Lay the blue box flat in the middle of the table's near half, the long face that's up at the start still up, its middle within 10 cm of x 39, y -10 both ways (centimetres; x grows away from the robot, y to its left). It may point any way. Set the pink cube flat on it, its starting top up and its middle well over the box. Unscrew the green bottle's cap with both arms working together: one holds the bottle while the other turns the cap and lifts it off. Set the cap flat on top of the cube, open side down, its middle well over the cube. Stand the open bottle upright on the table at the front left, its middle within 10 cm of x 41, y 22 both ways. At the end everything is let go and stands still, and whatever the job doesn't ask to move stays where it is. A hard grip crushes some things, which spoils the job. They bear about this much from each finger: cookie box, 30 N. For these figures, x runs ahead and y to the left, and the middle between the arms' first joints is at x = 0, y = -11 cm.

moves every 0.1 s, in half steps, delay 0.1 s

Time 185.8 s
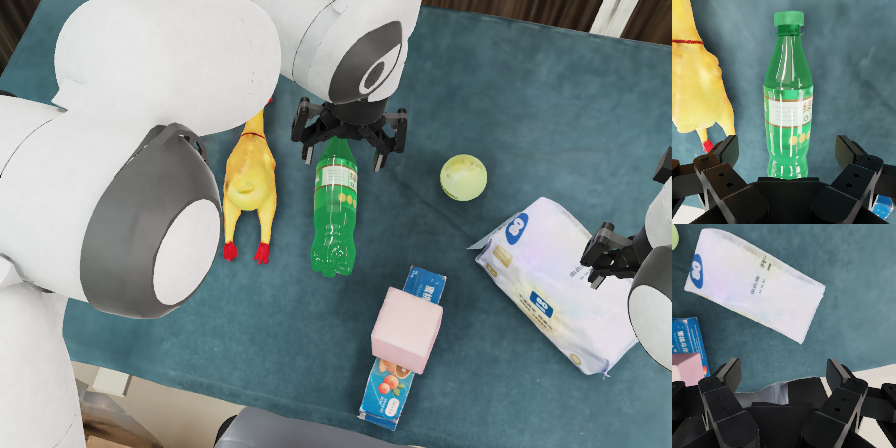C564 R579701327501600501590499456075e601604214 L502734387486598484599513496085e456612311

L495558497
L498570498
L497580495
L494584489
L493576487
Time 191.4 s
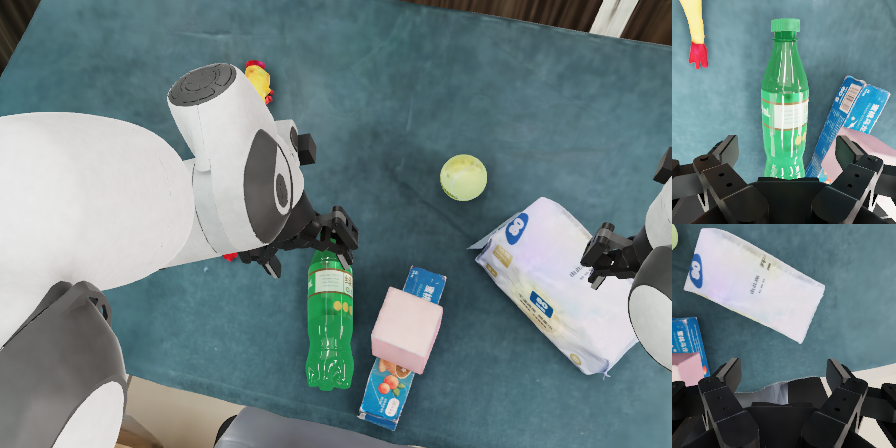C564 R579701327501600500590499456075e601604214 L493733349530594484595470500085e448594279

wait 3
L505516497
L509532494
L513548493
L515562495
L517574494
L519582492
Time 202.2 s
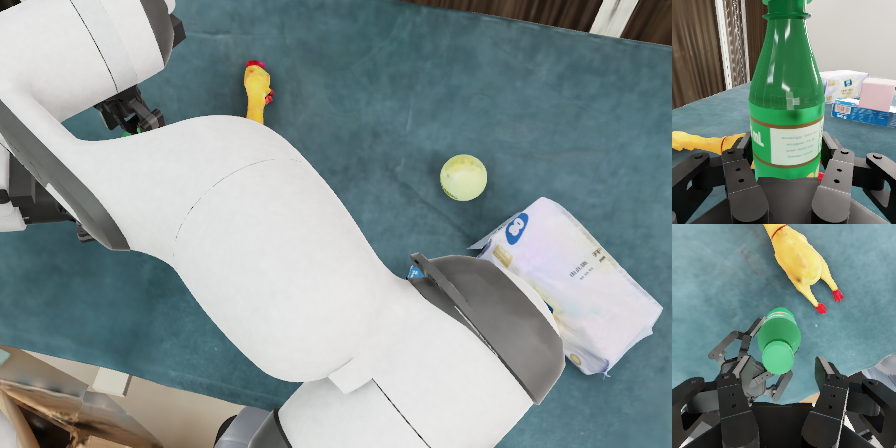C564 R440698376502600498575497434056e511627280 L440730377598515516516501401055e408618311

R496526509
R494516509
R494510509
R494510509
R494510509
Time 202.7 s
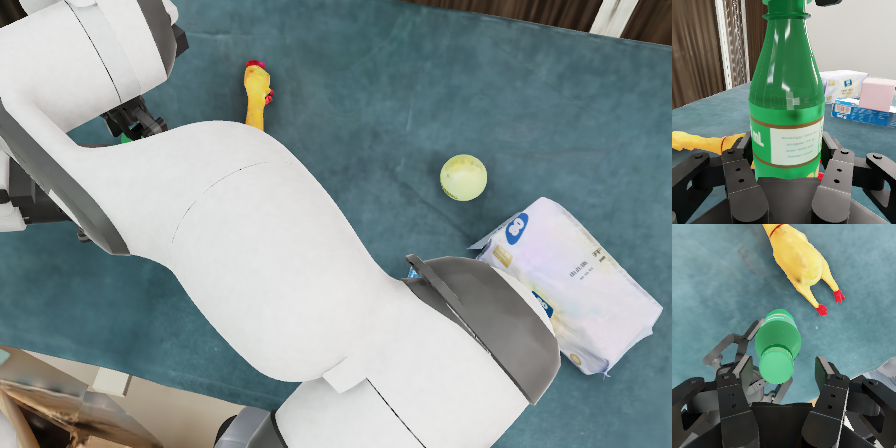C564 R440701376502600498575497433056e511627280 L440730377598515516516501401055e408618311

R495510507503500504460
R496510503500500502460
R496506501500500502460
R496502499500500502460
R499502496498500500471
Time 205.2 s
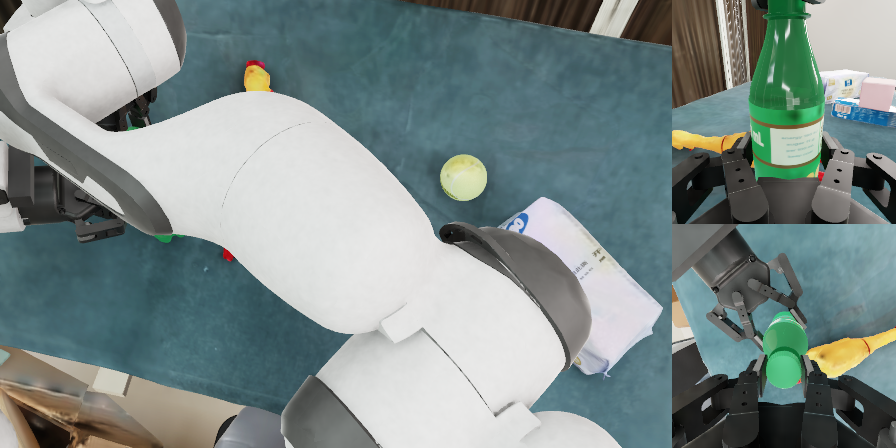C564 R440701376499600500538500592029e517626286 L440730377598515516516500401055e408618311

R504488499502418498490
R504474499502448498490
R504458499502474498490
R504446499502486498490
R504450499500492498490 L498506498
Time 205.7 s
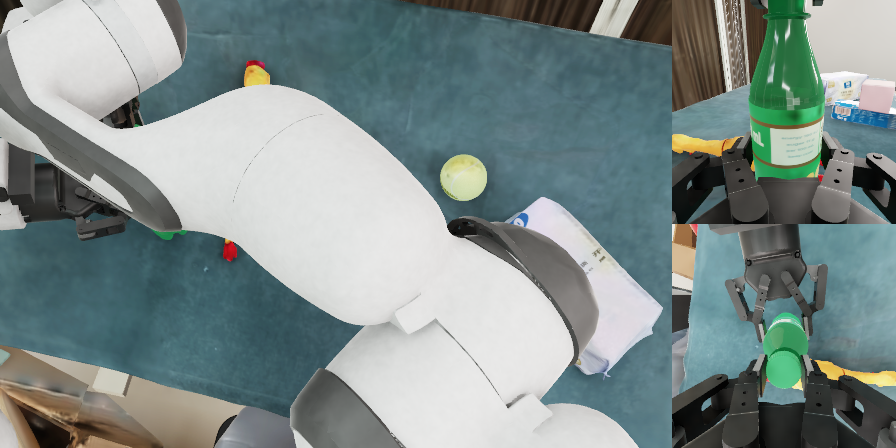C564 R440699376499600500498500600029e518625286 L441729377598514515515501401055e408618311

R504458499500494498490 L498512498497498505490
R504468499 L497514496497498505490
R509476502 L497514496
R509478502 L497514496
R509478504 L501508494
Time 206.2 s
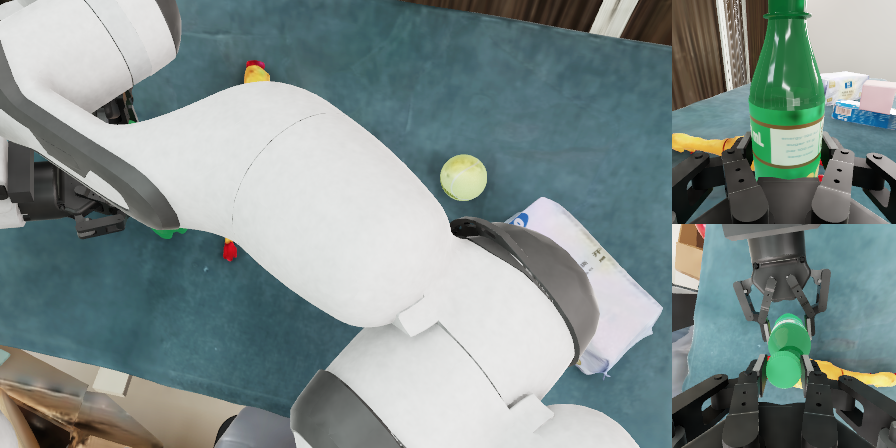C564 R439696375499600500496500600029e518625286 L440729378598515516516500401055e408618310

R512480510 L503504493
R513486512 L503502493
R508494509 L503500495
R503500504
R500504500
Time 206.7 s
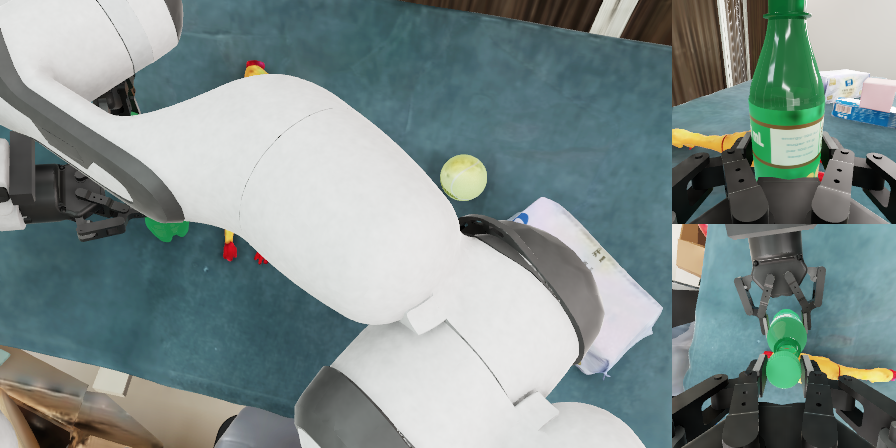C564 R441693376500600500494500600029e519625287 L440730377597516516516499401055e408618310

R498504498
R498504498
R498504500
R500504500
R500504500
R500504500
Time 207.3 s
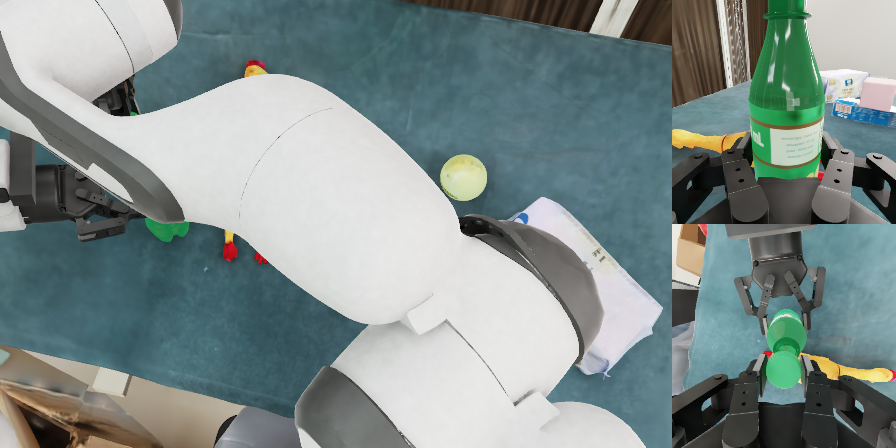C564 R440693376500600500494500600029e519625287 L440730377597516516516500401055e408618310

R500504500
R500504500
hold
hold
hold
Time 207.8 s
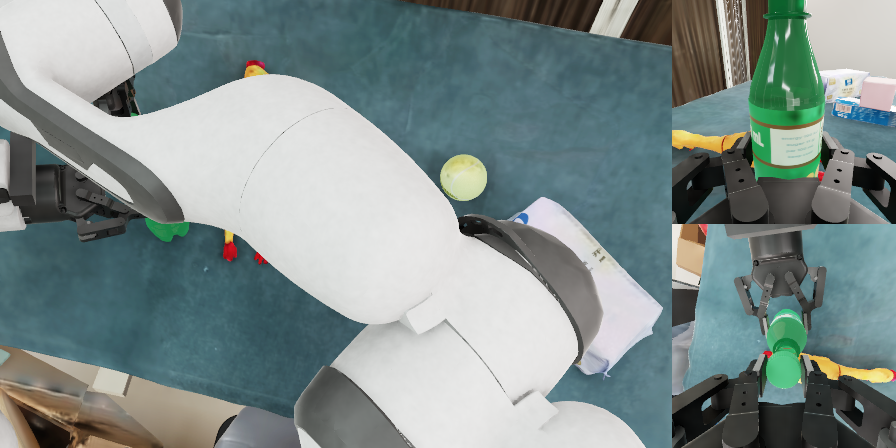C564 R440694376500600500494500600029e519625286 L440730377597516516516500401055e408618310

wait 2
R535498480
R571496460
R614500437
R648502416
R671510399
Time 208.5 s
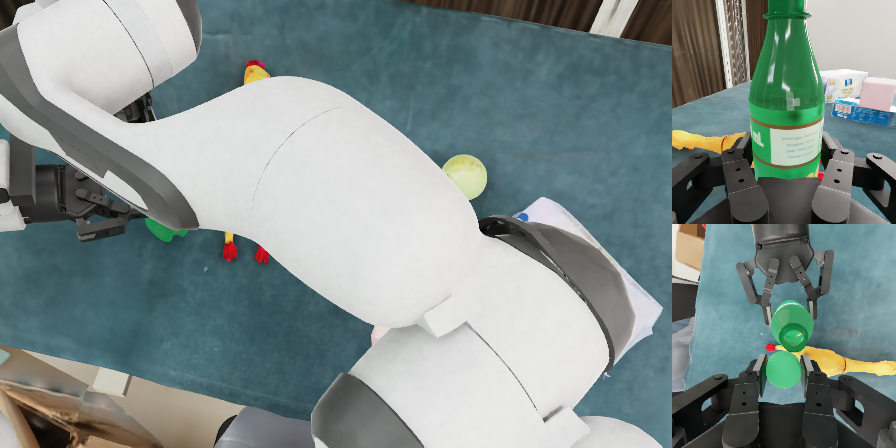C564 R447695373501600500495500600029e524618282 L440730377597515516516500401055e408618310

R681518388
R682526382
R678530383
R672532386
R669532389
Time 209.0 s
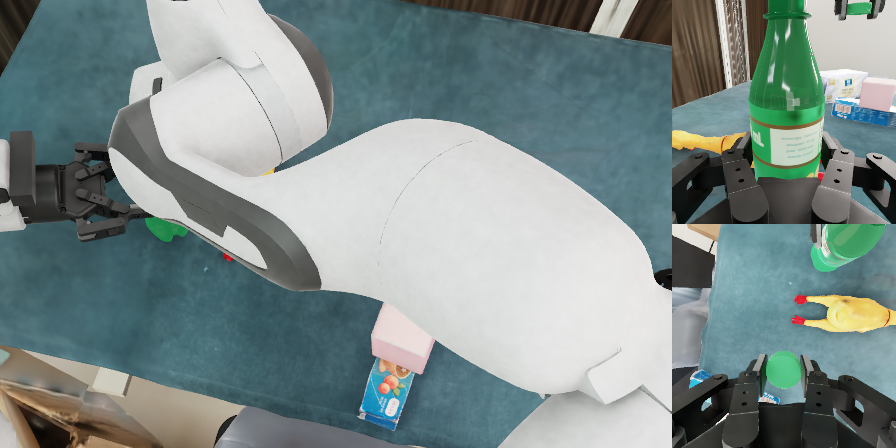C564 R478700357502600499495501600029e541600266 L440730377598515516516500401055e408618310

R668530393505498503490
R666528396505498505490
R661530399505500505490
R657532402505500505490
R619554424505500505490
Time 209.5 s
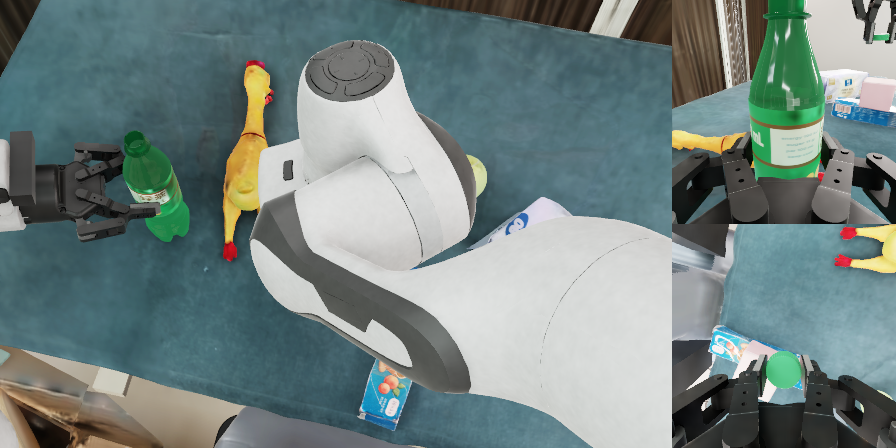C564 R508708339502600498495502600029e557592249 L440730377598515516516500401055e408618310

R581576446505498505490
R541586471505498505490
R516590488
R504576501
R502564510
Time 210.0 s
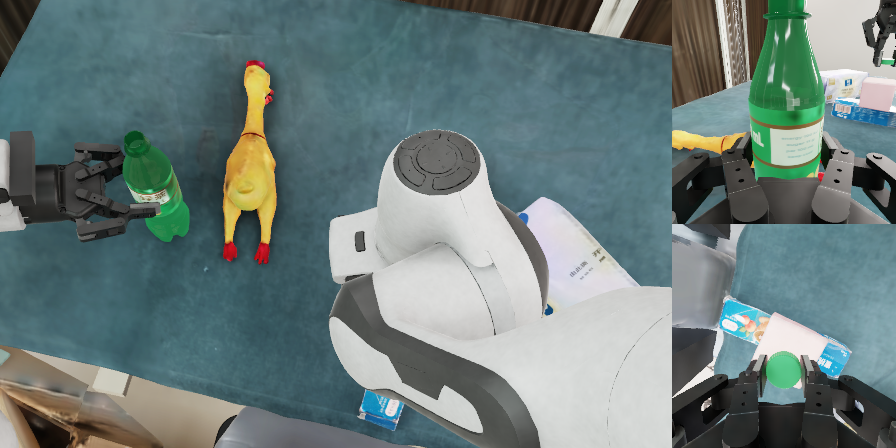C564 R521722329501600500494500600029e562591243 L440730377598515516516500401055e408618310

R499542515
R499522513
R499508513
R499500513
R497498513503502504527 L500500500500500500530
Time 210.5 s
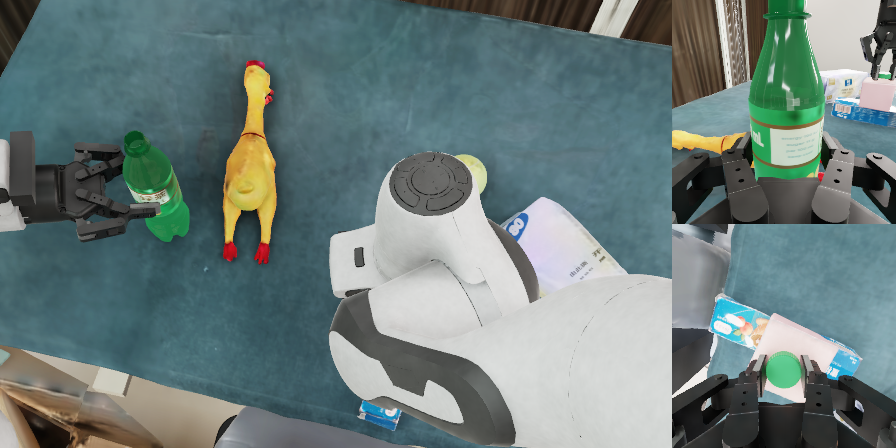C564 R522728329501600499494501600029e559592249 L440730377598515516516500401055e408618310

R497498513503502504527 L500500500500500500530
R498500511502502502527 L500500500500500500530
R499500506500502502520 L500500500500500500524
R499500504500500502508 L498500500500500500510
hold
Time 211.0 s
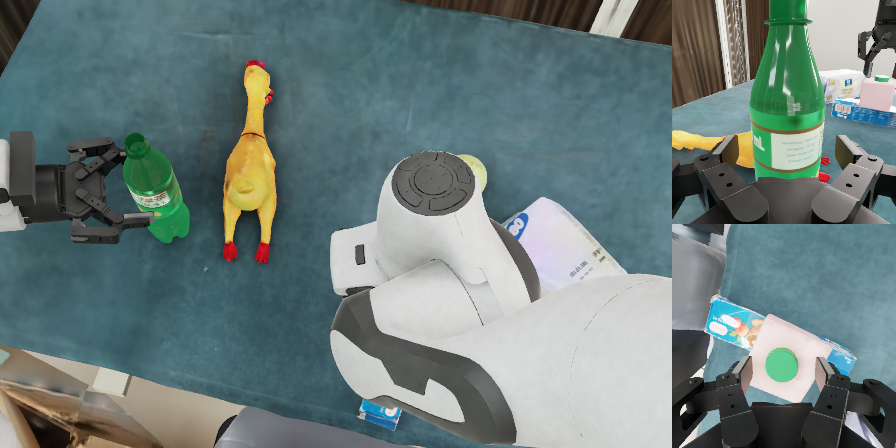C564 R522728330501600501494499600056e559592249 L440730377598515516516500401085e408618310

hold
hold
hold
hold
hold
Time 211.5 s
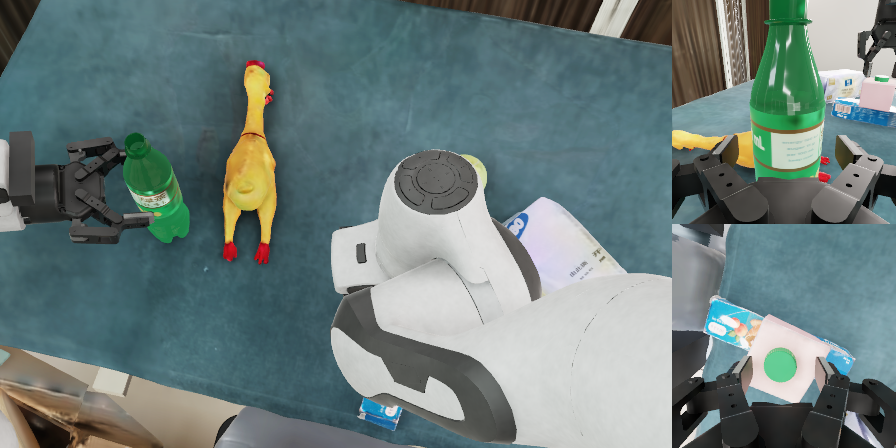C564 R521728331500600501494499600056e559592248 L440730377597515516516500401085e408618310

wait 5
R500474500 L474498495
R500450500 L449496490
R502420498 L422486488
R503394493 L405480483
R505376487 L397462479
R507368484 L397446477
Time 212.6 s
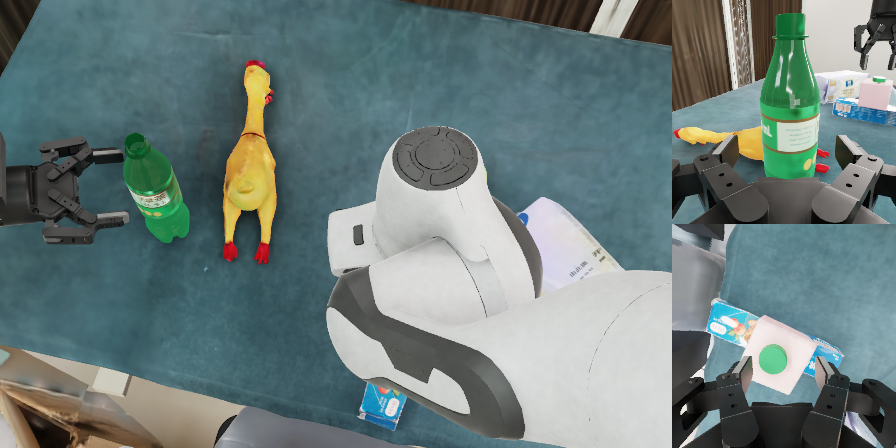C564 R520720333499600501494499600056e561591245 L430727376597515518518502402085e406618309

R510402481 L429458482496504501500
R512438481 L459474488494506501500
R514472481 L488492490492506502500
R514492481497502495500 L502504491492508502500
R515498483497502495500 L504508491492508502500
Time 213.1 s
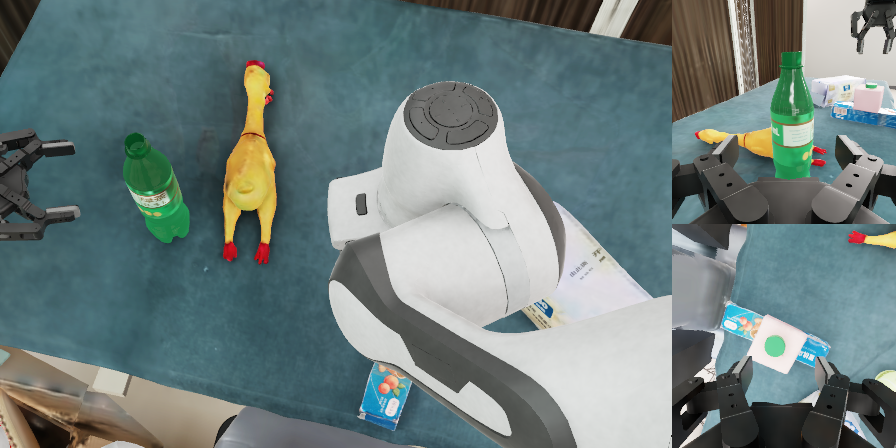C564 R520706333497600502494498600056e566591236 L419720375597514520519503402085e403616305

R513496483499502494500 L504508491494508501500
R512496487 L501508496494506501500
R510494490 L498506498
R509494492 L496504501
R507494494 L494506501
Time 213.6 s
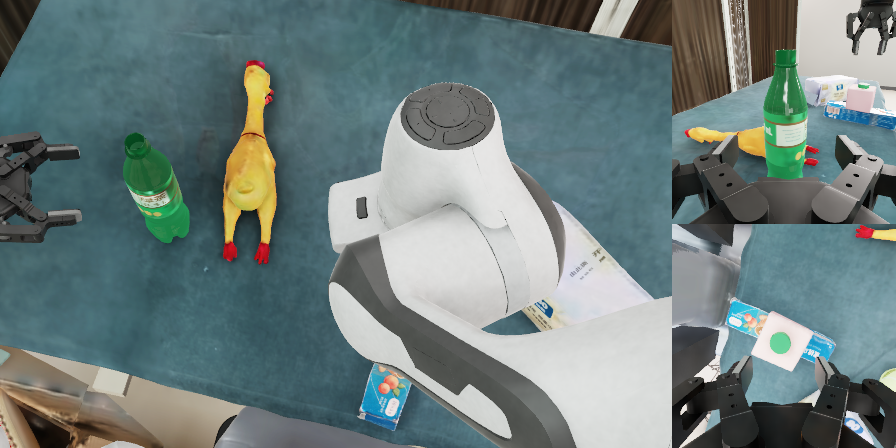C564 R521706331499600500494500600056e567591236 L420721373598515516516500401085e403616305

R503496495 L496506501
R502498498 L496506501
L498506500
L498504502
hold
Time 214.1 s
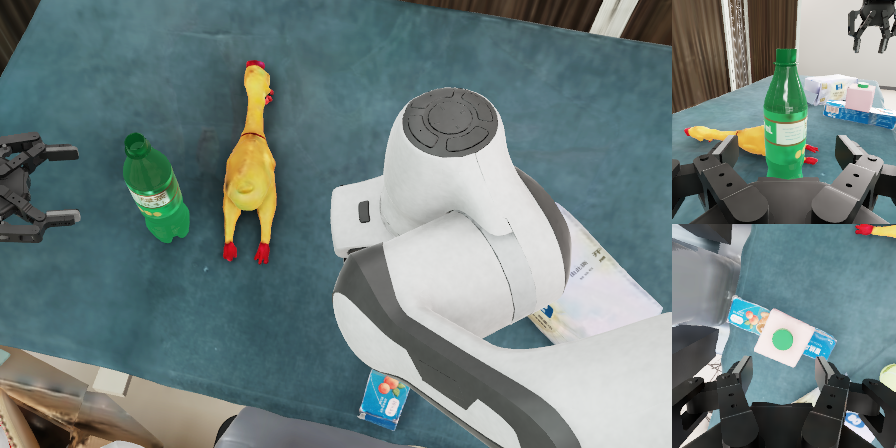C564 R521705331500600501495499600056e568591234 L420721373598515516516499401085e403617305

hold
hold
hold
hold
hold
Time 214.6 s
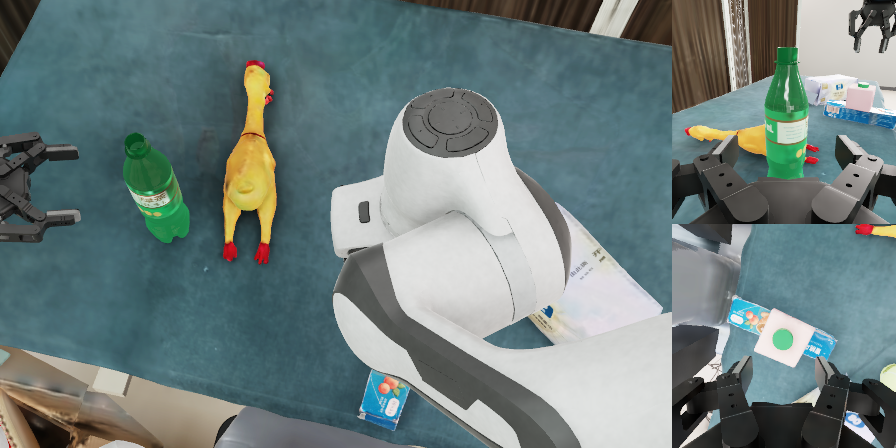C564 R522705330500600501495499600056e568591234 L419721374598515516516500401085e402617306

hold
hold
hold
hold
hold
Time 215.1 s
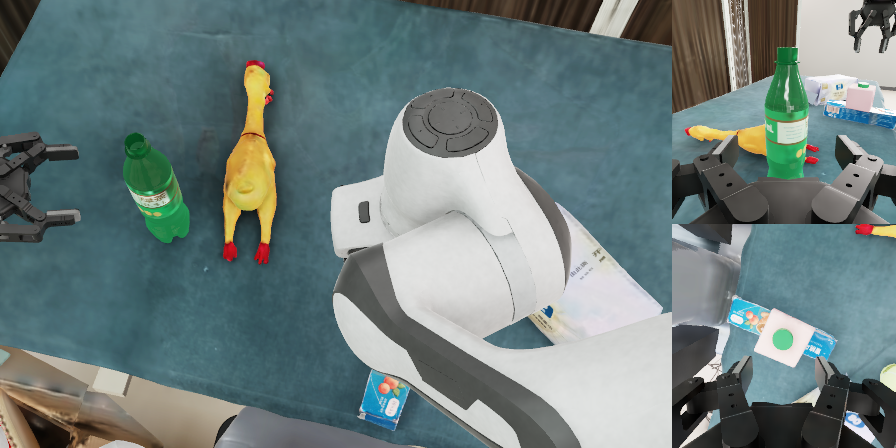C564 R522705330500600501495499600056e568591234 L419721374598515516516500401085e402617306

hold
hold
hold
hold
hold
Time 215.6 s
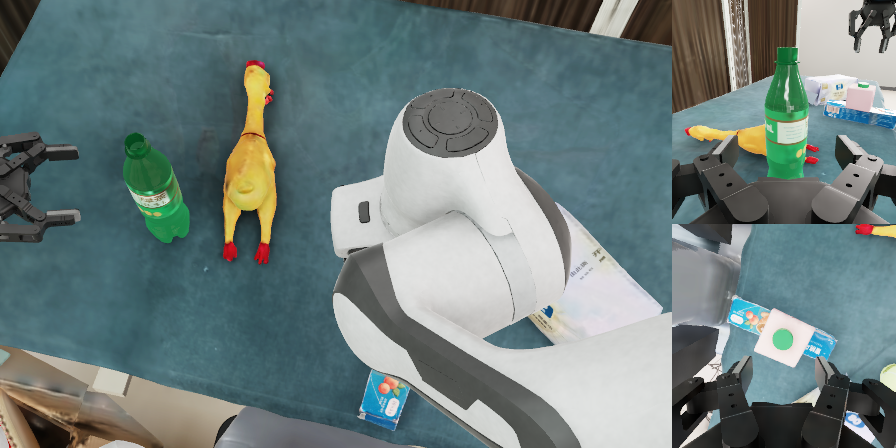C564 R522705330500600501495499600056e568591234 L419721374598515516516500401085e402617306

done
